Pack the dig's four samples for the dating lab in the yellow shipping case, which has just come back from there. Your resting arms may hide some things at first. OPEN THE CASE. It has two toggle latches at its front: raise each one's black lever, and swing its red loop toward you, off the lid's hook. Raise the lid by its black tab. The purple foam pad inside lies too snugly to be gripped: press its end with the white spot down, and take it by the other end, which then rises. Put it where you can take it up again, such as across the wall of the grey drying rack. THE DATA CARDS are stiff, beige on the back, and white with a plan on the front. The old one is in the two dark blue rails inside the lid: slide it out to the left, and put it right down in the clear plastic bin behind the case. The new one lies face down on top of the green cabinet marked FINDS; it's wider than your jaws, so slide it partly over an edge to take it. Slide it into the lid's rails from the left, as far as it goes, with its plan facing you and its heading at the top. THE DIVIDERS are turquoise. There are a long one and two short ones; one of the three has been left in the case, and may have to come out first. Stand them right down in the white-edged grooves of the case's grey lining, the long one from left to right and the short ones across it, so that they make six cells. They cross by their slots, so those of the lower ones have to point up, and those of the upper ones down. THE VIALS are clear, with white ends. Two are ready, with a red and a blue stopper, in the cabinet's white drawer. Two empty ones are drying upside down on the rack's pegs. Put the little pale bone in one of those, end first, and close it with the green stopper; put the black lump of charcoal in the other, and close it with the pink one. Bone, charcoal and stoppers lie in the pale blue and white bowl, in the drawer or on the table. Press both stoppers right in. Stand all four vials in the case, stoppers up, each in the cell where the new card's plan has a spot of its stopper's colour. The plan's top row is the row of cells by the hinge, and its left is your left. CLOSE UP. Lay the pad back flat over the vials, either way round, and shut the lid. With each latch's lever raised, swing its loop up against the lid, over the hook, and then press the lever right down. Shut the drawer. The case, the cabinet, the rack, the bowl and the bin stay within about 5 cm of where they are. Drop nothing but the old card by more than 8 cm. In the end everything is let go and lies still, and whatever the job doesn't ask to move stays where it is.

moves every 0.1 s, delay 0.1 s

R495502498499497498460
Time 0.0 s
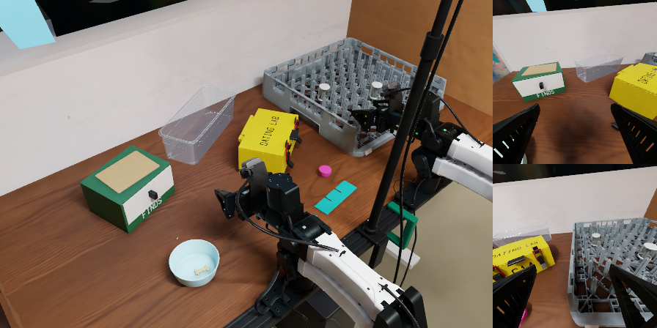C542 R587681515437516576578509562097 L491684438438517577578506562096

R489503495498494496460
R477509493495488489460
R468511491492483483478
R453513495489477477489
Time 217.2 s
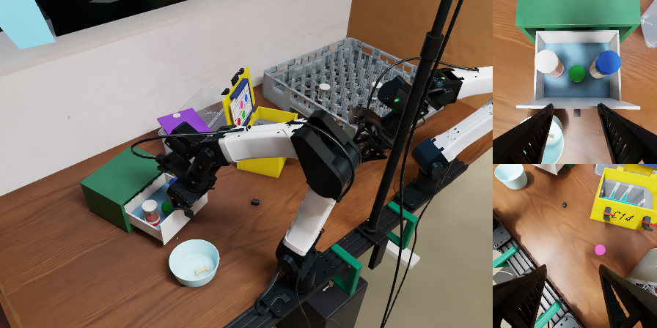C542 R571682463437578504507500600069 L460695433460588525554501584059

L496496503
L498498502
L499499502
hold
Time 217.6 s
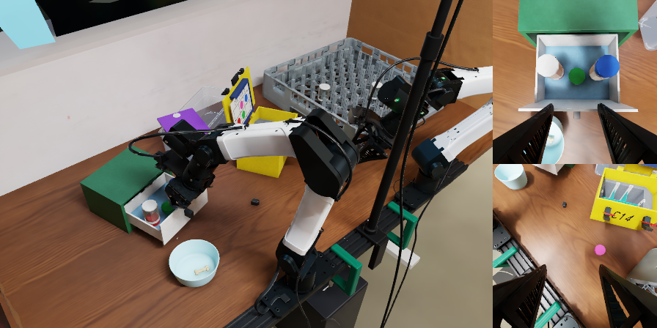C542 R571682463437578504507500600069 L459694434460588525554501584059

hold
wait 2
L499497504502500502500
L498494509505500504500
L503488521510503509500
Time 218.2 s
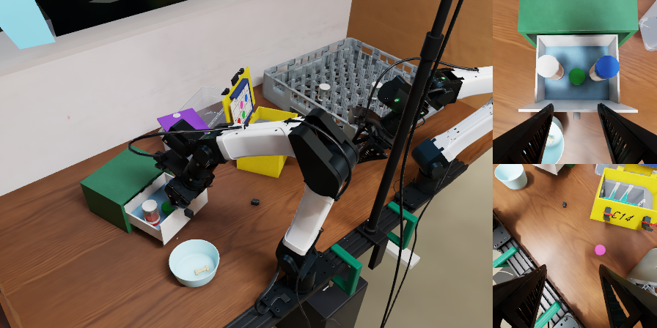C542 R571682463437578504507500600069 L458693434458587526554501584059

L510485531514506513500
L511493532511509513500
L507504528506509511500
L502516517501506505500
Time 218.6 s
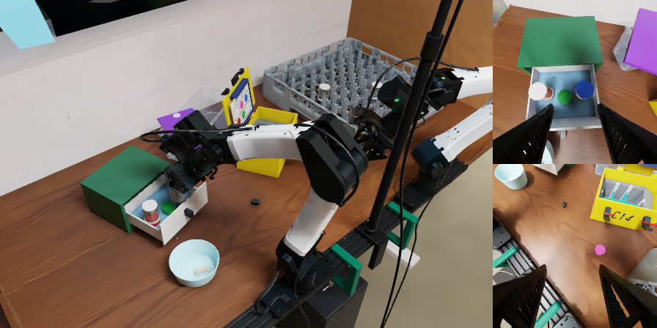C542 R571682463437578504507500600069 L456686447445572543561499579059

L501524508498503500500
L503524499496501498500
L505519497497501498500
L507514496497501498500
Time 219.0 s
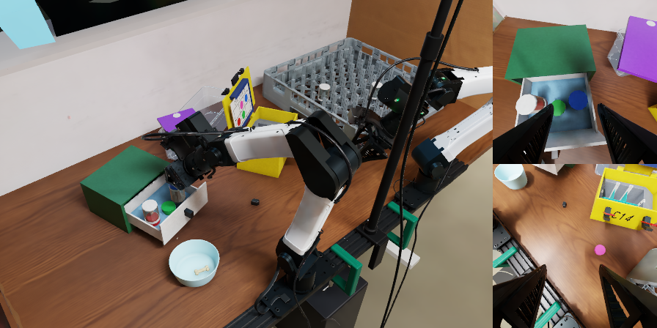C542 R571682463437578504507500600069 L455689450445571544562499578059

L507513496497501499500
L507514496497501498500
L507514496497501498500
L505510496
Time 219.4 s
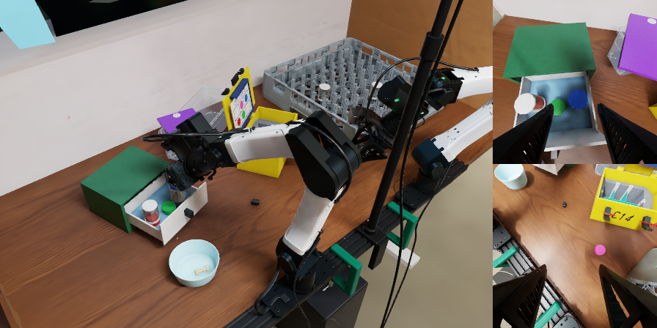C542 R571682463437578504507500600069 L456690449446572544563499578059

L503506498
L501503499
hold
hold
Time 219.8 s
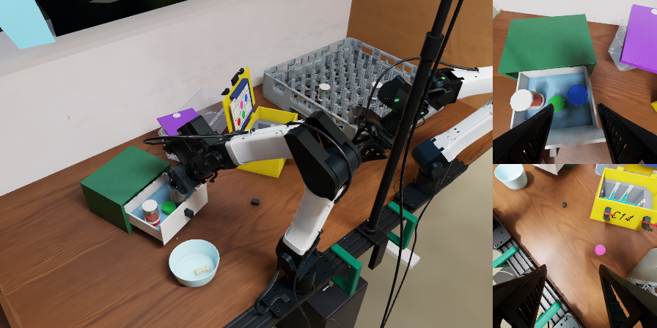C542 R571682463437578504507500600069 L457692449447573543563500577059

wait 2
L497504502
L495508505
L493514507
L493516507
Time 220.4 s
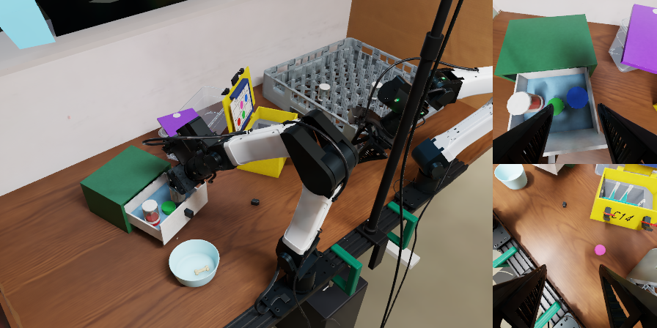C542 R571682463437578504507500600069 L455694451447573544564500577059

L493516507
L494514506
L496508503
L498503501
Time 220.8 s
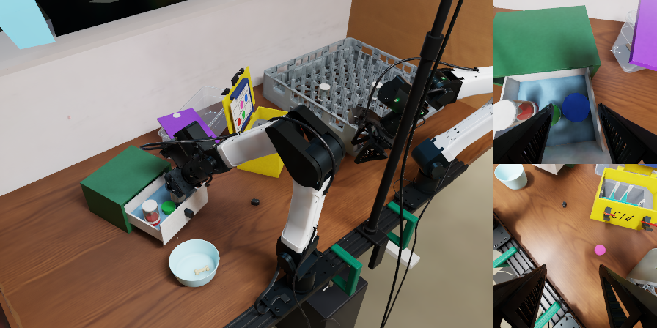C542 R571682463437578504507500600069 L453699453448573543564500577059

hold
hold
L499499500501499501460
L499499500501499501460
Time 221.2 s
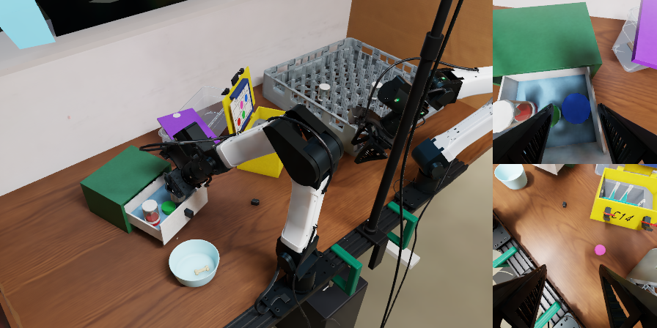C542 R571682463437578504507500600069 L453699453447573543564501577040

L500500500500499500461
L500500499500499500464
L500500500500499500464
L500500499500499500464
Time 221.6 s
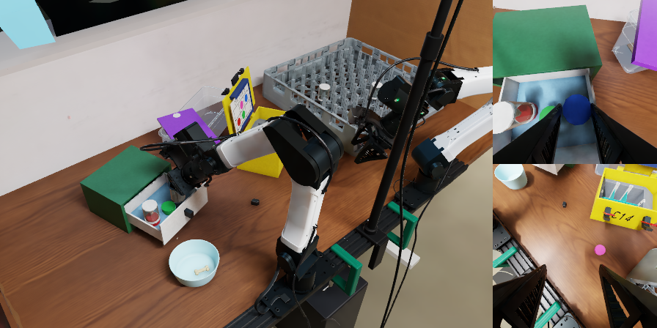C542 R571682463437578504507500600069 L453699453446573543563501577037

hold
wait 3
L501492500
L501483500
L500468500
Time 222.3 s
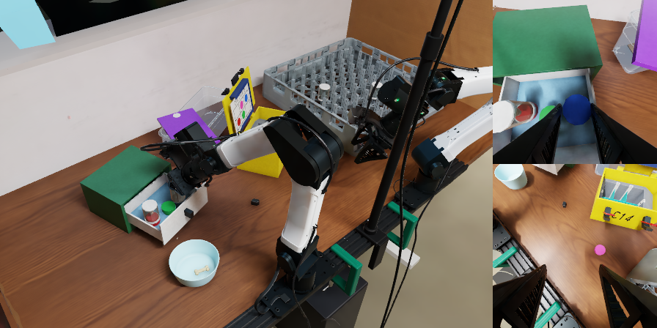C542 R571682463437578504507500600069 L454699452447574542563501578037

L498453503
L511436520507508509490
L525422537512515517490
L545420546514522520490
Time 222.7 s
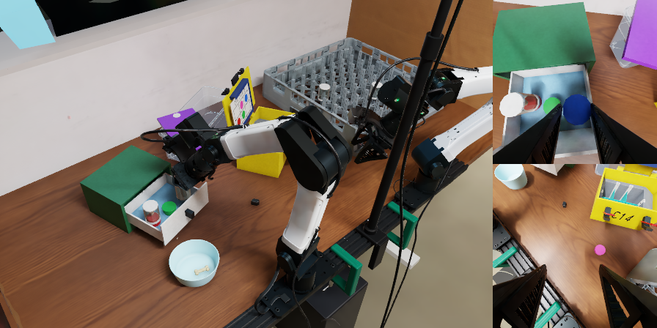C542 R571682463437578504507500600069 L459689454448574543566503575037

L557424549514526519490
L566438542514527517490
L570450535514526516490
L573477532510525509490
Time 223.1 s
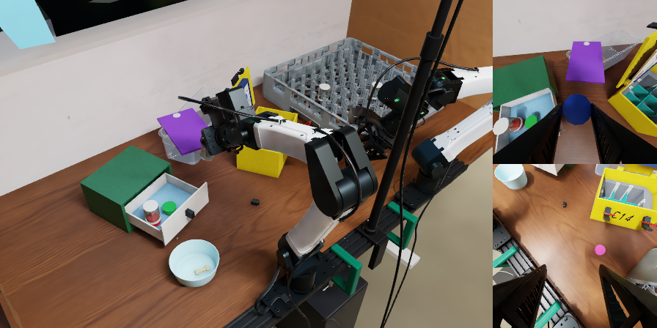C542 R571682463437578504507500600069 L482670470454555569585506552037

L573502531505524503490
L559518545494519496490
L547523559485515491490
L537511575482510492490
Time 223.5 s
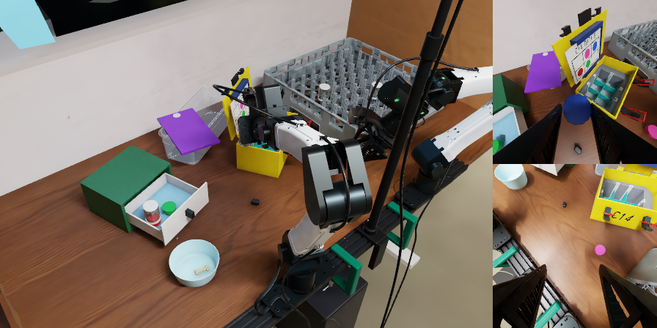C542 R571682463437578504507500600070 L505678483475564573596506528037

L533490584487508494490
L527483590496506496490
L521488591501504497490
L506505570506501497490
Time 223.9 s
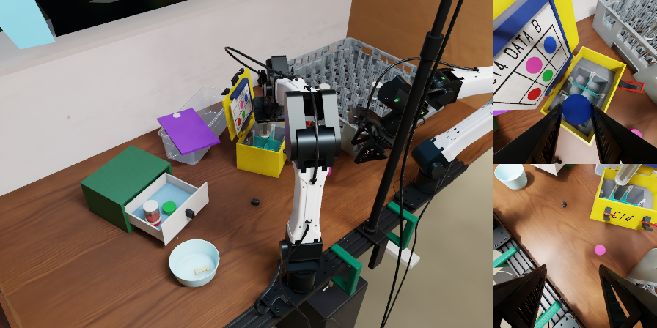C542 R571682463437578504507500600070 L516681510486576563598504518037

L494517550510499497490
L491517527508499498490
L494519512504499498490
L495516502
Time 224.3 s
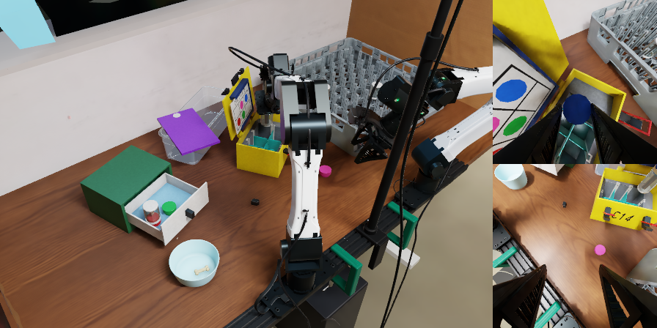C542 R571682463437578504507500600070 L516687523486570570598502518037

L495510500
L495503501
L495499503
L495499502
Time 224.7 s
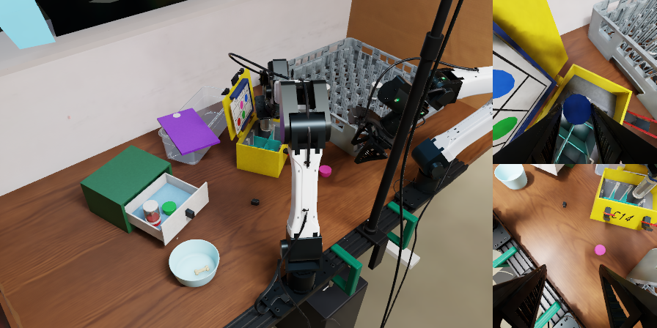C542 R571682463437578504507500600070 L516690522486571569598502518037

L495499502
L496500502
L498500502
hold
hold
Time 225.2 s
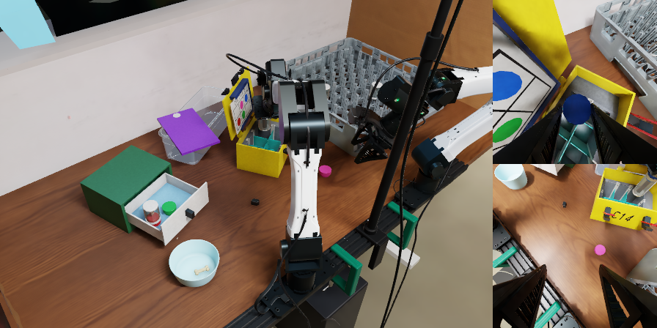C542 R571682463437578504507500600070 L515690523486571569598501519037

L501498501
L500498501
L500497501
L499498501
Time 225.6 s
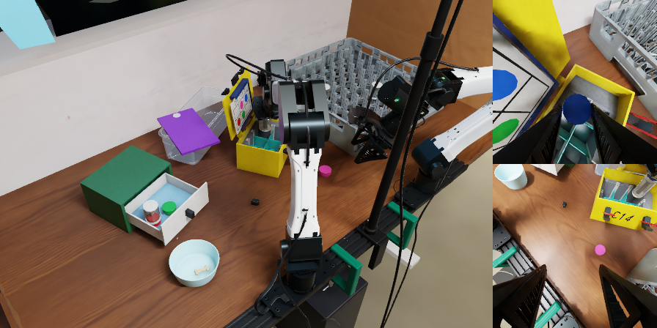C542 R571682463437578504507500600070 L515690523487571569598501519037

L499497501
L499498501
L500498501
L500498501
L500498501
L500498501
L500498501
L500498501
L500498501
L500498501
L500498501
L499501501
L498504501499500500490
L497505500
L497508500
L497509500
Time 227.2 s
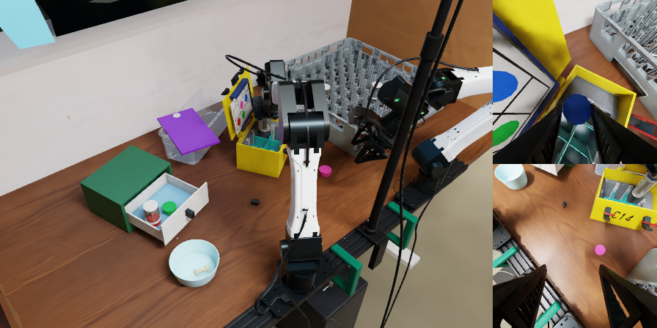C542 R571682463437578504507500600070 L514691523486571569598501519037

L498509501
L498511501498500500490
L499513500
L499511500
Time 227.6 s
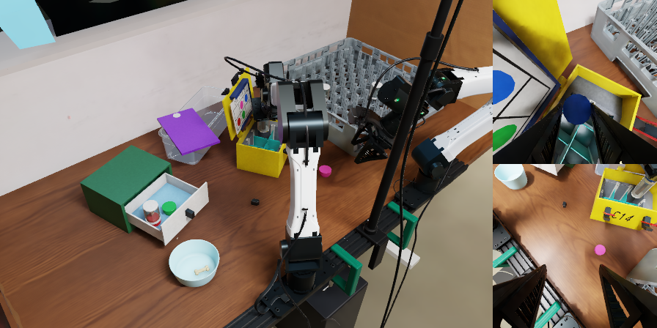C542 R571682463437578504507500600070 L514693524486572568598501519037

L499510501
L499510501
L498512500
L499513499
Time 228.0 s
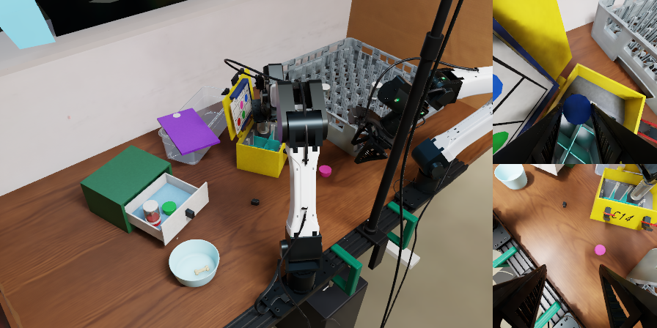C542 R571682463437578504507500600070 L514695525486571569598501519037

L499515498497500500490
L500514498
L501515498
L501515498
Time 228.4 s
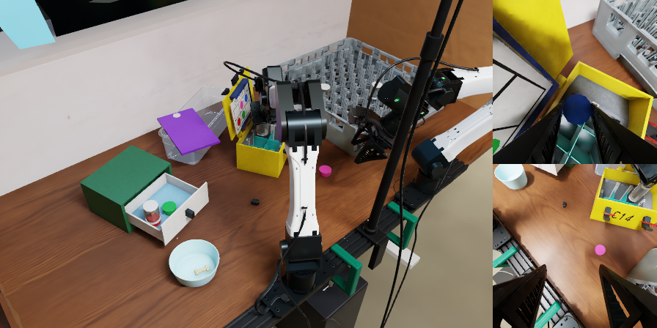C542 R571682463437578504507500600070 L513697525486572568598501520037

L501514497
L502516497
L502519497
L502520496
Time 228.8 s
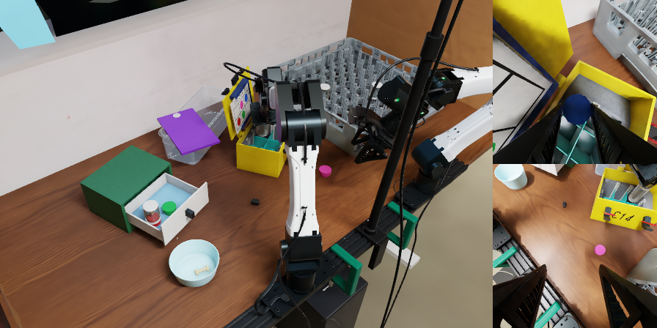C542 R571682463437578504507500600070 L513698525486571568598501520037

L503522496
L500500500500500500490
L500500500
hold
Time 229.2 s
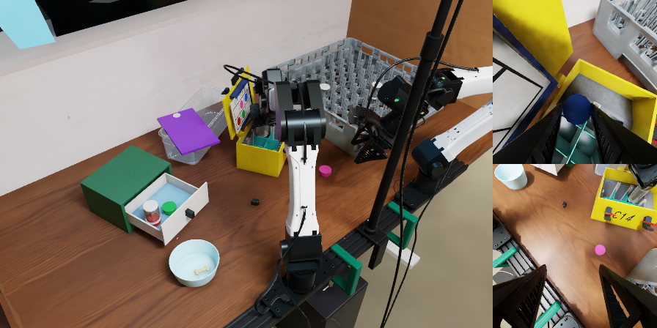C542 R571682463437578504507500600070 L513699526486571569598500520037

hold
L501502499
L501505499
L501507498
L502510497499501500490
L502513496
L502515496498501500490
L502518495497501500490
L503520494496501500490
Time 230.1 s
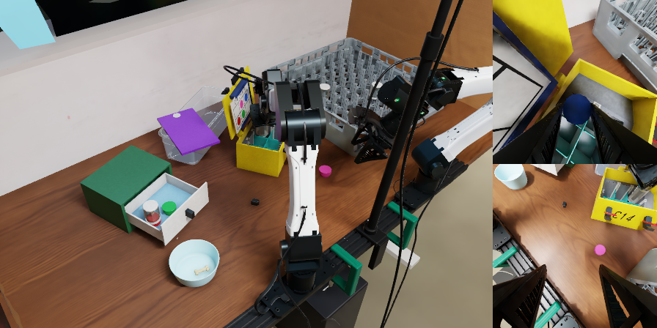C542 R571682463437578504507500600070 L513699526486571569598500520037

L503522493496501500490
L503522493496501500490
L503520493496501500490
L503518493496501500490
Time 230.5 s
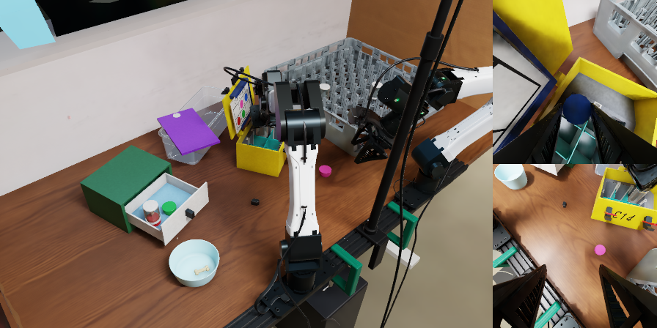C542 R571682463437578504507500600070 L513700526486571569598500520037

L503516493496501500490
L503516493497501500490
L503516493497501500490
L503514493496501500490
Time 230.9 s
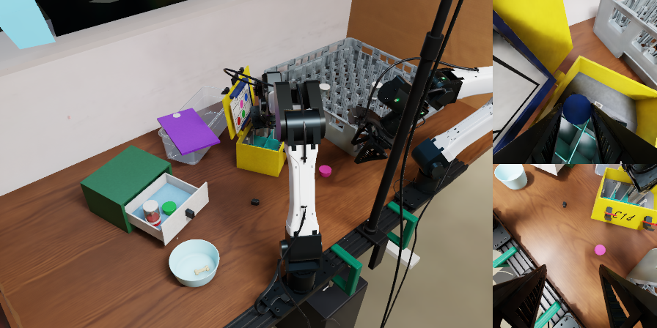C542 R571682463437578504507500600070 L513702525486571569598500520037

L502509495497501500490
L502503497
L502502498
L502501499
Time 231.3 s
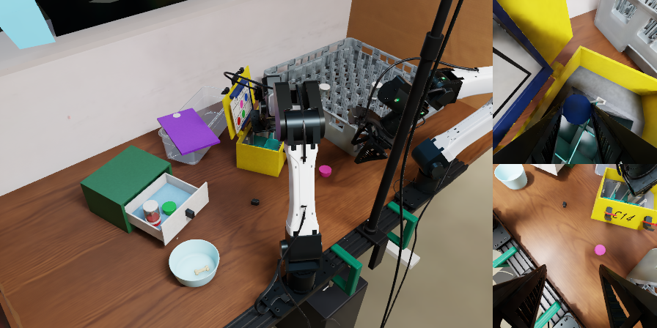C542 R571682463437578504507500600070 L513704524486573567598501519037

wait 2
L501500499500500500514
L500500499500500500510
L500500499500500500509
L500498500
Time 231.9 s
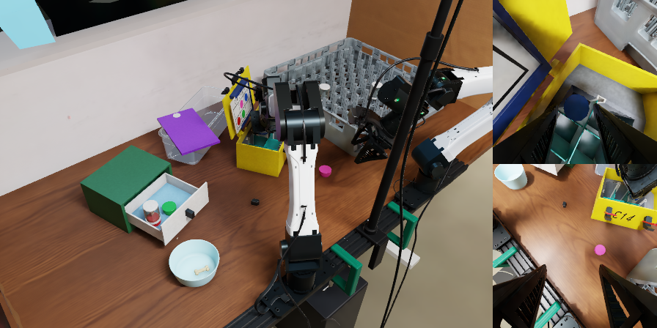C542 R571682463437578504507500600070 L513705524486573567598501519047

L500490500
L500483500
L501465497
L501445497504500500500
